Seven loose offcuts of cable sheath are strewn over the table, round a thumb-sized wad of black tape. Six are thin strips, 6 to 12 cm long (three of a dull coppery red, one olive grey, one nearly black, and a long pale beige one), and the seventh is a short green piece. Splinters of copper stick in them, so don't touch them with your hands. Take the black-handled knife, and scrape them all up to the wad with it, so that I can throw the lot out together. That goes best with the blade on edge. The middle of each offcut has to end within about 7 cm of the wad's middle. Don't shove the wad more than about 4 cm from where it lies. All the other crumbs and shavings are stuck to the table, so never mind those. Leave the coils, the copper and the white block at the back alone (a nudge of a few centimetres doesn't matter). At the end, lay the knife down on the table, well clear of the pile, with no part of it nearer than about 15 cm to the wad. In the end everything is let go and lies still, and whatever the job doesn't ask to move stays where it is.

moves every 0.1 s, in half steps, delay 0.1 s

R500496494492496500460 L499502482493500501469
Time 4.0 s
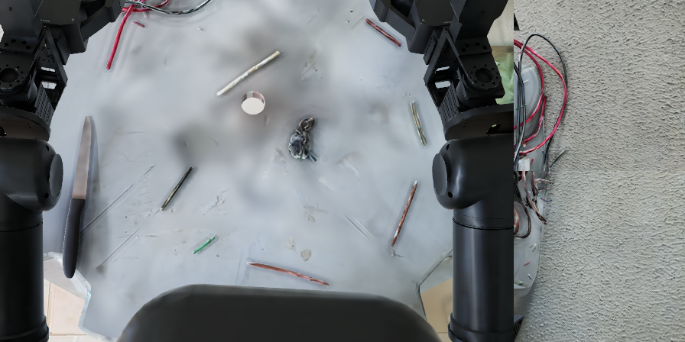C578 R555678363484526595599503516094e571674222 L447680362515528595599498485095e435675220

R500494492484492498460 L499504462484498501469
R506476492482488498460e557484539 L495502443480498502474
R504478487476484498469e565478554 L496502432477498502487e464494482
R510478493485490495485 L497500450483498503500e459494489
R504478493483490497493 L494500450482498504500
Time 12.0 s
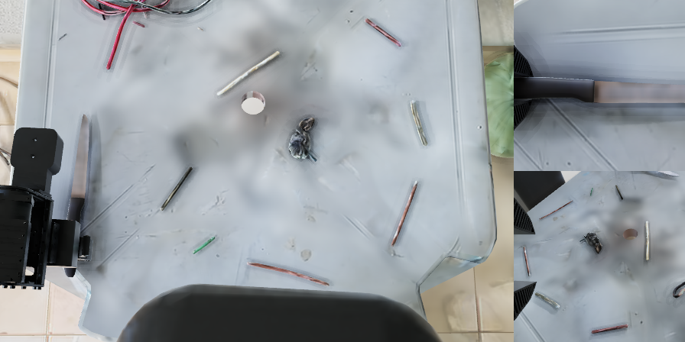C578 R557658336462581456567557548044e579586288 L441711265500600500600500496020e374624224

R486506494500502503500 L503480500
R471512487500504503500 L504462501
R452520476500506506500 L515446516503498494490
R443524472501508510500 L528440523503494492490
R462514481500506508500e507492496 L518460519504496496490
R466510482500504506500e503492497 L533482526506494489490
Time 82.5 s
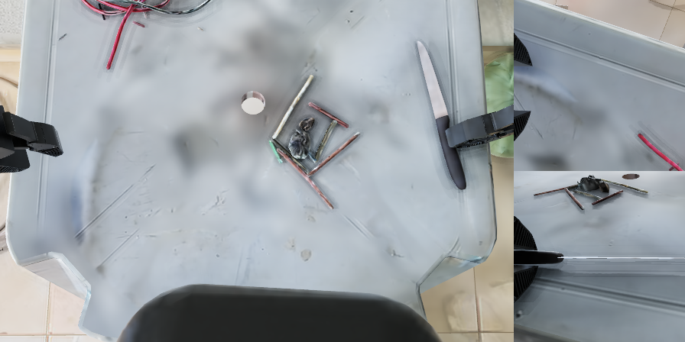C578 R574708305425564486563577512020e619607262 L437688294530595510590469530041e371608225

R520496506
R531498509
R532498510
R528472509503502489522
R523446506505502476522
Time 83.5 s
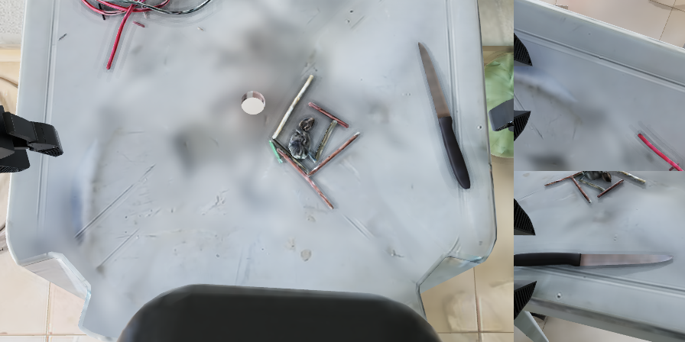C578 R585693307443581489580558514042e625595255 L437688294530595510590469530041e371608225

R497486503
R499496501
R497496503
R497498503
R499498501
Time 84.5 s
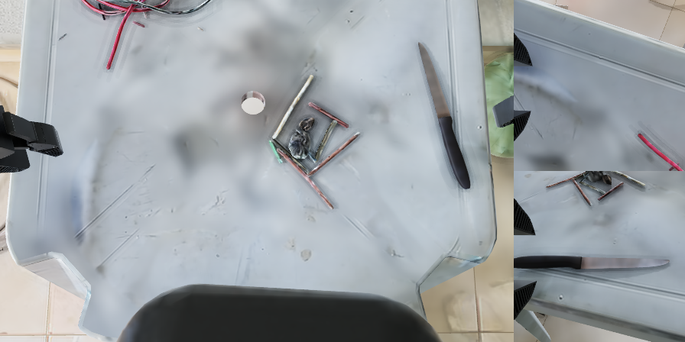C578 R585691308444582489581557515043e625594254 L437688294530595510590469530041e371608225

hold
hold
hold
hold
hold
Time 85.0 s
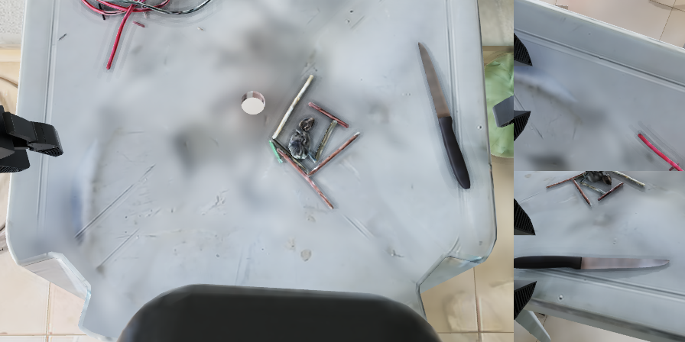C578 R585691308444582489581557515043e625594254 L437688294530595510590469530041e371608225

done
